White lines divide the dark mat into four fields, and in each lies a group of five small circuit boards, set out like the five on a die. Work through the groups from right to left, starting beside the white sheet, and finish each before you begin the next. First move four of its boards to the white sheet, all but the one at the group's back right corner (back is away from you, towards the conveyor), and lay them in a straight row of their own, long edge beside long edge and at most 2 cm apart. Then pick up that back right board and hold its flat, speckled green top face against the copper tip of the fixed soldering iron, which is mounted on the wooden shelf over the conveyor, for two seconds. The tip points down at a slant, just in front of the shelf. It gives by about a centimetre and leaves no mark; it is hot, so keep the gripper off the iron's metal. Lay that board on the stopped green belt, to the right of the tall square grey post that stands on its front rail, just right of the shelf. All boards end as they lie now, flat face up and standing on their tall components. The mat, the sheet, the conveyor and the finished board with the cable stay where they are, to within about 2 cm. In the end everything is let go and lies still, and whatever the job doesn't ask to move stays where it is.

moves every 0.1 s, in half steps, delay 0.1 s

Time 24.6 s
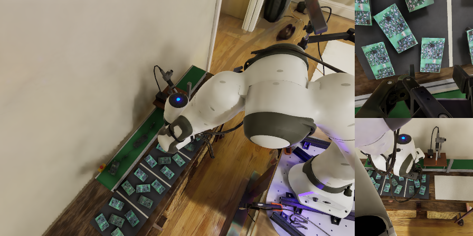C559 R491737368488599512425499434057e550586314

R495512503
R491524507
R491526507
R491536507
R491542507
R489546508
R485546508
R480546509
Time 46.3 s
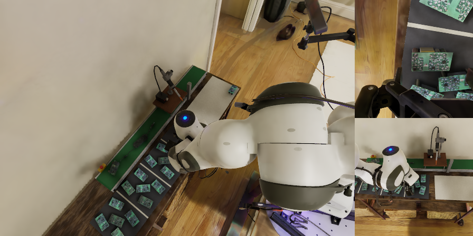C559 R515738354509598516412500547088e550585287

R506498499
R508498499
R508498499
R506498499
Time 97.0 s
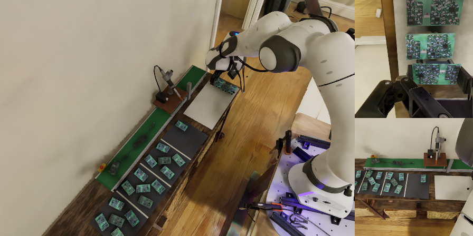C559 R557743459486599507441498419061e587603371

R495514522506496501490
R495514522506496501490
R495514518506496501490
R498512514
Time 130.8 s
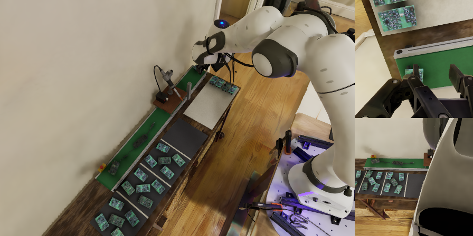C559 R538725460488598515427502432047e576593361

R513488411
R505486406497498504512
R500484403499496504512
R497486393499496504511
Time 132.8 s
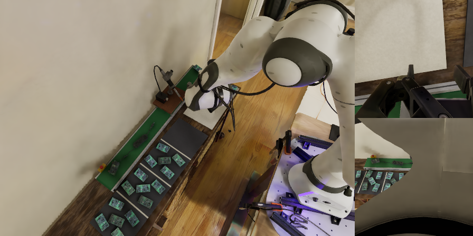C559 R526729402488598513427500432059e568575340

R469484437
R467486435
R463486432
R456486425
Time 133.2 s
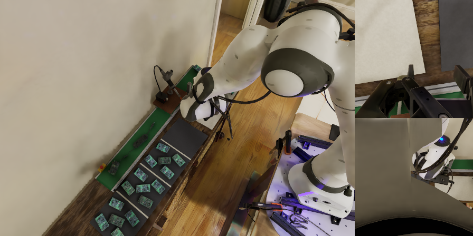C559 R519729392488598513427500432059e564575334

R464486438
R460486438
R458488438
R451490430
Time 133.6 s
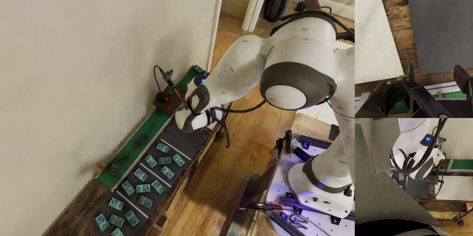C559 R512729383488598513427500432059e561575327

R461492444500502500500
R458496440
R454500439
R445504434
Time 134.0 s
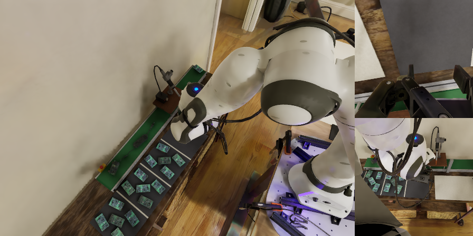C559 R505728373487598514427500432059e558575319

R453504449
R445508450
R439510449
R431512444498502500500
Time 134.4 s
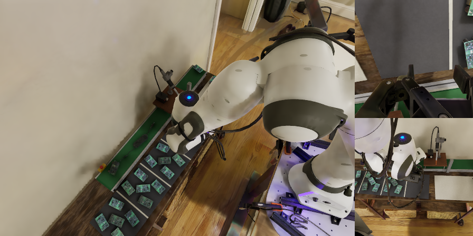C559 R499728364487598514426500432059e556575311

R441512457
R438512455
R434514452
R427514445
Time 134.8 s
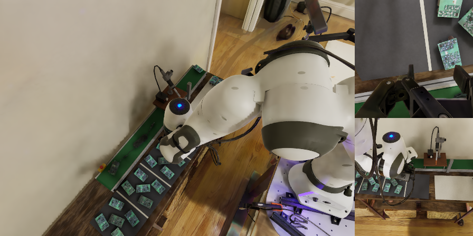C559 R490728356487598513426499433059e553578304

R439512457
R438514455
R436518455
R434518454
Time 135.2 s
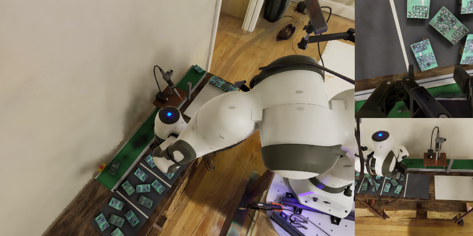C559 R482729347487598513425499434059e551581298

R441516461
R448520466
R455522473
R461522478
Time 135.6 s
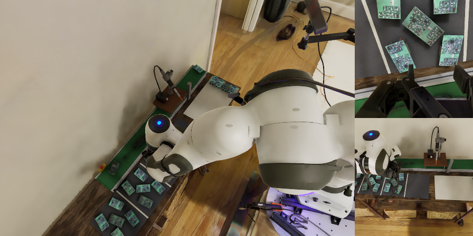C559 R474730340487598512425498434059e550584293

R466520483
R470518486
R477514491
R481516493
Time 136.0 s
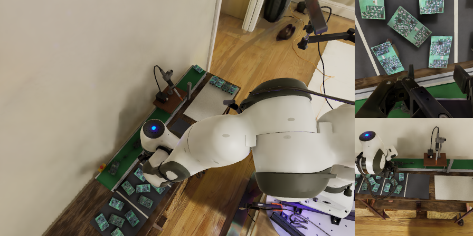C559 R470732337487598513425499434059e549587291

R485518494
R485520494
R485522492
R485522492
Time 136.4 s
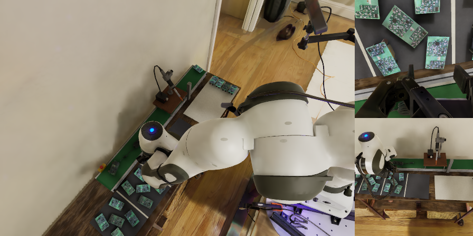C559 R469733337487598513425499434059e548589291

R487518494
R489514494
R488510496
R490508497
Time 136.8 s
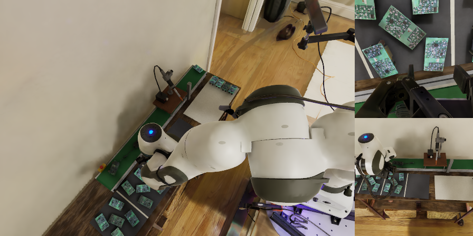C559 R468735336487598513425499433059e547591290

R492506497
R496506499
hold
hold
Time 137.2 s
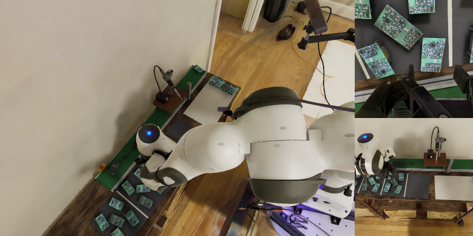C559 R467736336488598513426499433059e547592290

hold
hold
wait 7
R494510499498502498500
R488522500
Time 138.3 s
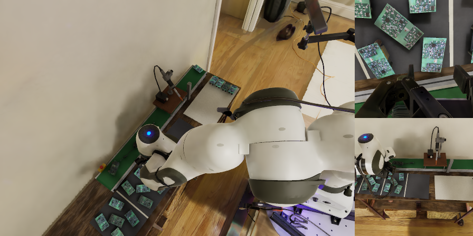C559 R467736336488598513426500433059e547593290

R486524502
R487532506
R491536507
R493536507
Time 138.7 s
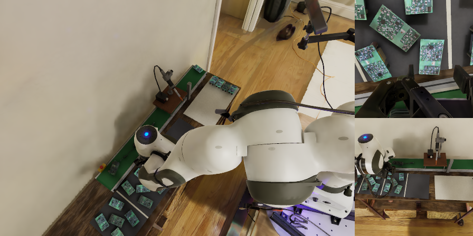C559 R466739335489599512425500433059e546595290

R493532507
R491530505
R491526505
R495520503
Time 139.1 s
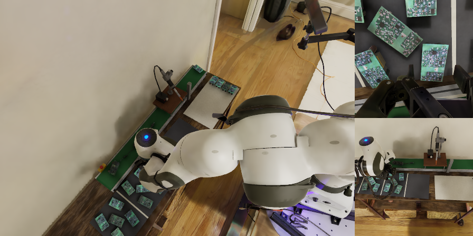C559 R467742335490599513426502433059e545598290

R500518502
R500514502
R496510501
R496508501497502506500
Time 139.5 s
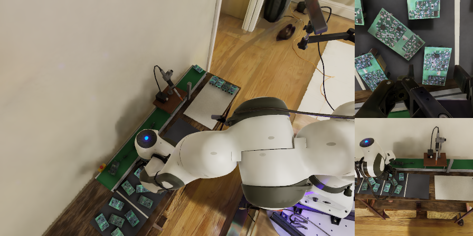C559 R467744335491599514426502433059e545599290

R494508501497502506500
R494508501497502506500
R494508501497502506500
R496506501
R498504502
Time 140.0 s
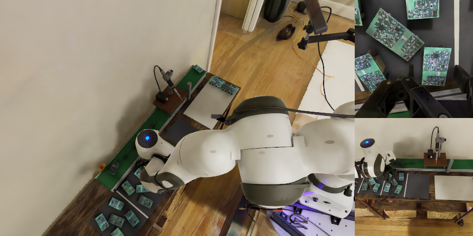C559 R467744336490599513425501434059e544599290

hold
hold
hold
hold
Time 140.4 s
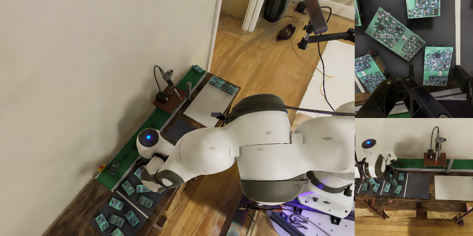C559 R467745336489599513424500434059e544599292

hold
hold
hold
R500500500502498500460
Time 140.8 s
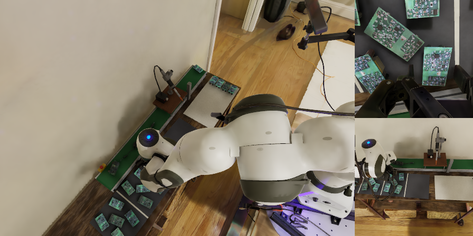C559 R467745336488599512425499434059e544599292

R500500500502498500460
R500500500502500500460
R502500500500500500460
R502500498500500500469
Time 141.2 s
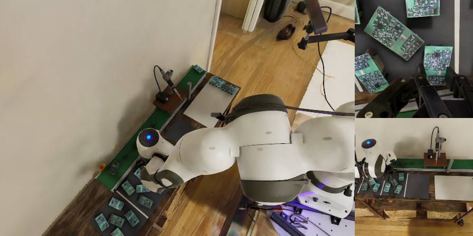C559 R466745336488599512425499433031e544599292

R502500498500500500469
R502500498500500500469
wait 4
R506476499
R510452497
R520426505
R530404514
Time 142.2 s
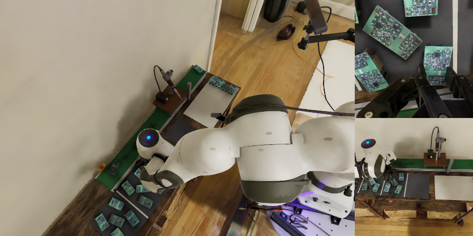C559 R466744336487598513426499433031e545598291

R554408534498492498490
R574422549499484496490
R589442557497478495490
R594460564496472497490
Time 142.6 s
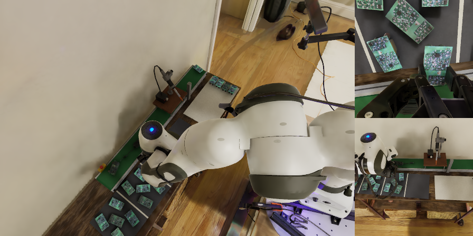C559 R470734341487598514429500429031e547590293

R592470562494466497490
R580474550494466499490
R576474547494464499490
R574472547494462501490
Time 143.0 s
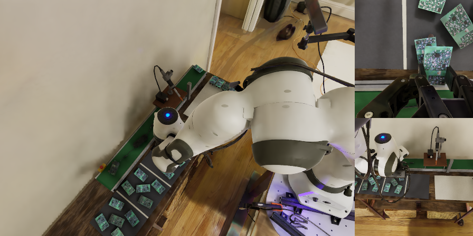C559 R483733352486598512444502417031e551583305

R569472542496464501490
R572472545496462501490
R574470547496460499490
R569470542496462499490
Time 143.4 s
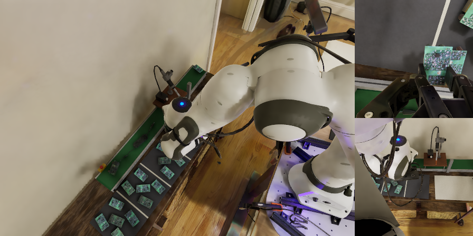C559 R492733359484598509458501409031e554580316

R570470546496460499490
R572470549496458501490
R567470544498460502490
R570470548498460502490
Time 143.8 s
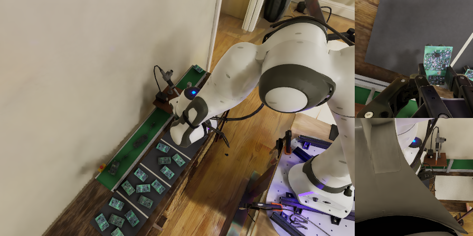C559 R503733368484599505476501403031e560577329

R572470551498458502490
R565470543498462502490
R566470546498460502490
R570470548498458502490
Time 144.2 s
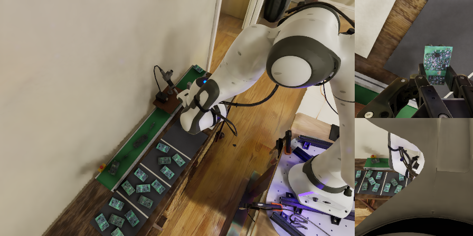C559 R513733376483599501496500400031e568575340

R565472542498460502490
R570472544496460501490
R572472547496458499490
R567470542496460499490
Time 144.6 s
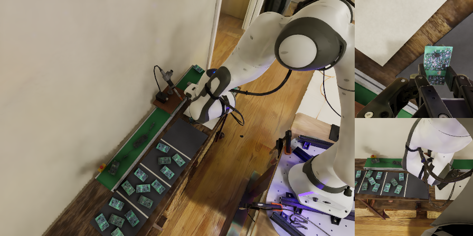C559 R522733385483599498515501401031e577574349

R570470544496460499490
R570470546496458499490
R567470544496462499490
R568470548498460500490
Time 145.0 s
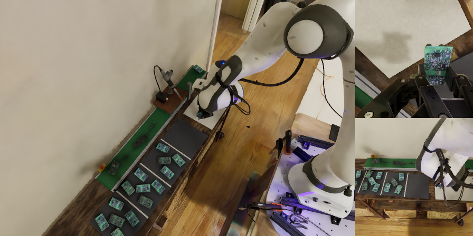C559 R533733393484599495535500406031e585574355

R569472552498458502490
R561472551498460502490
R563474555496460499490
R566474562498458500490
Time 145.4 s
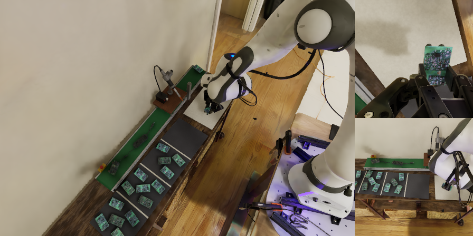C559 R543732400485599491552500415031e593573359

R560476559498462500490
R562480561498462500490
R566482564498460500490
R562486561498460500490
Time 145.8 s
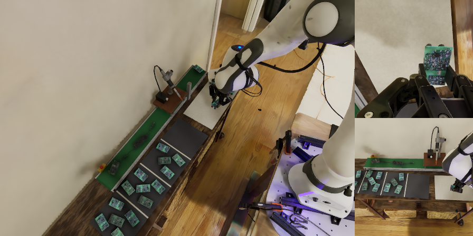C559 R553731408487599489568500427031e600573362

R563494566498468500490
R565504568498474500490
R567512570496476499490
R551512556496482499490
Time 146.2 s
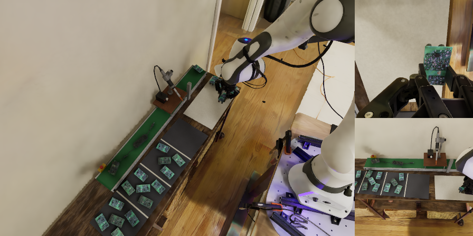C559 R563730417489599487579500438031e606574365

R540528546498490500490
R529538536498494500490
R522542527
R519532525
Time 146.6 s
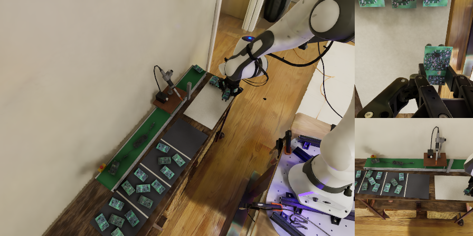C559 R568734421489598485581500442031e609578368

R517530525
R515524522
R513518522
R513516520
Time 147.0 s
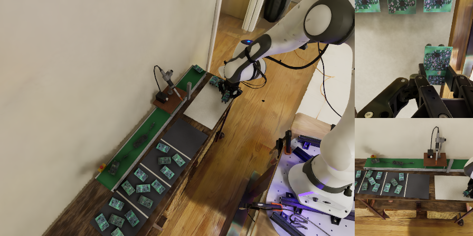C559 R569740422489598484581500442031e609583371

R513516520
R513512520
R513510520
R513510520
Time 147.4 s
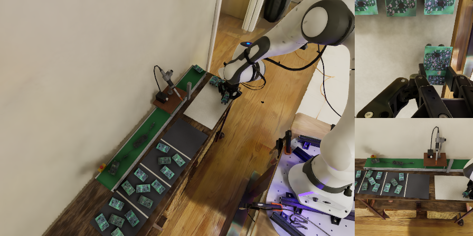C559 R569742422489598484581500442031e609585372

R514512516
R514516514
R514516514
R514516514
R514514514
R514514514
R512514512
R508514511
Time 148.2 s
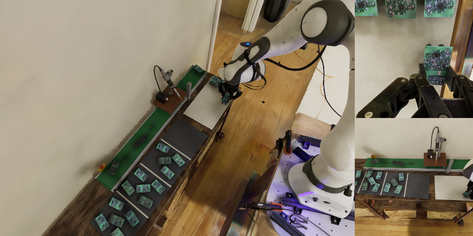C559 R569742422490598485583500444031e609585372

R507512509
R507512509
R505512509
R505512509
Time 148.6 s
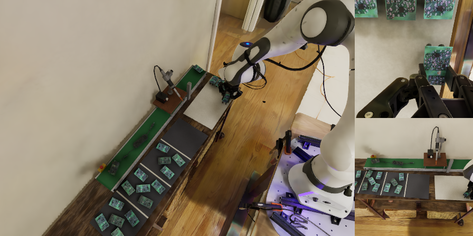C559 R570742423491598485583499444031e609585372

R505512507
R505512507
R505512505
R505512505500502500520
R505512505500502500520
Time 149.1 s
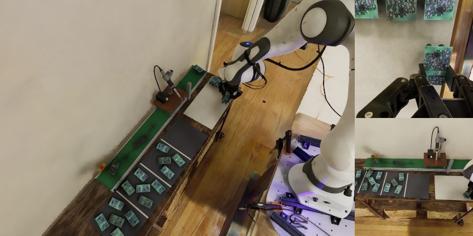C559 R570742423491598485583499444031e608585372

R505512505500502502520
R503512505500504502512
R503512505
R503512505
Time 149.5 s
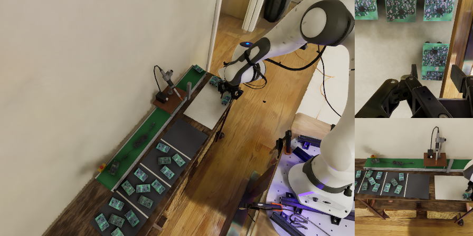C559 R570742423491599485583499444051e608585372

R503512505
R504512503
R504512503
R504512503
R504512503
R504494499
R507476495
R496454483
R484430469
R467426447
R452424425498504500500
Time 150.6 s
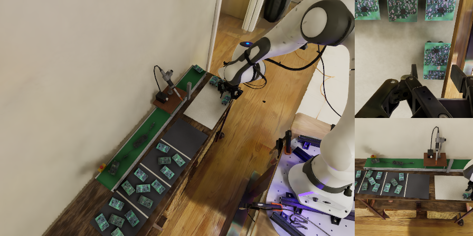C559 R569742423490598486582500443051e608585372

R443424403498506498500
R439430390498506498500
R438434384501506496500
R442440385501506496500
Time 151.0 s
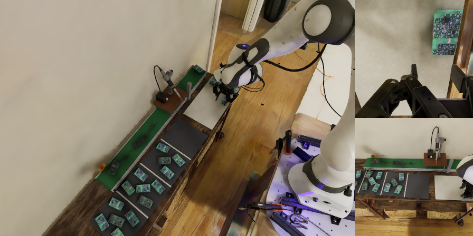C559 R560740416488598485580501440051e607582370

R444442383501508494537
R446444385499508494537
R450444386499508494535
R468442413501506496521
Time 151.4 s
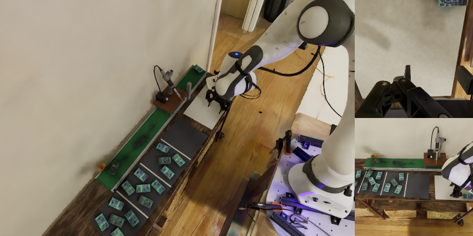C559 R549740402487598485578501437080e600580367

R472442413501506496508
R470444411501506496500
R464444400501508494500
R455446391501508494500
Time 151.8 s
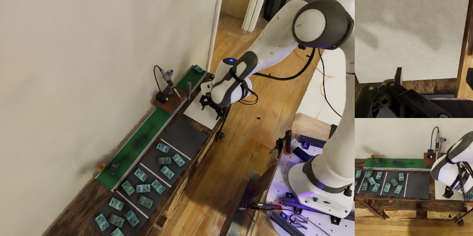C559 R543740395487598486576501436088e595579365

R452446386501508494500
R453446386501508494500
R476444414503506494500
R479444418503506494500
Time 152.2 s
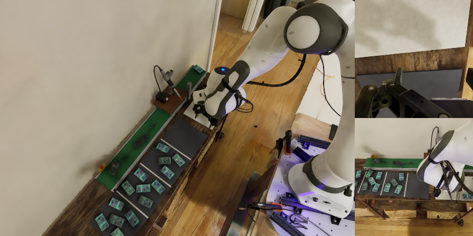C559 R533740382486598486574500433088e588579361

R479446418503508494500
R472446409503508494500
R485446423503506494500
R481448419503506494500
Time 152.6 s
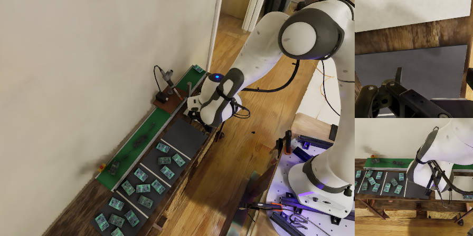C559 R526740373486598486572500430088e582579357

R480448416503506494500
R474448410503508494500
R486448425503506494500
R483450423503506494500
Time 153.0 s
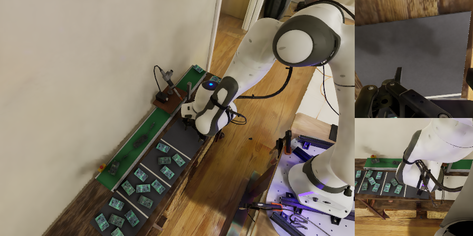C559 R518740362486598486570500428088e576579352

R481452423505506495500
R476452416505508495500
R487452434505506495500
R484456429505506495500
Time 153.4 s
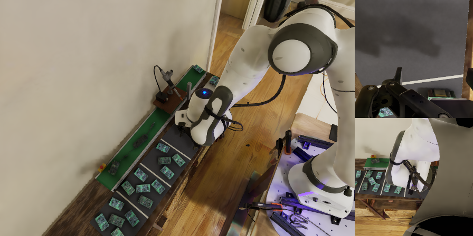C559 R512740354485598486568499426088e571579348

R481458433505506495500
R477460432505508497500
R480460443505506497500
R481464449505504497500
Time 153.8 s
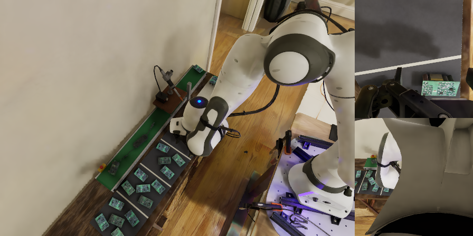C559 R507740345486598486566499425088e566579342

R486468460503504496500
R489472464
R491474466
R494476471
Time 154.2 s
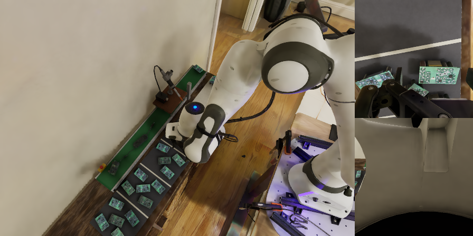C559 R503740340486598487565499424088e563580338

R498480473
R499482476
R499482478
R499484478
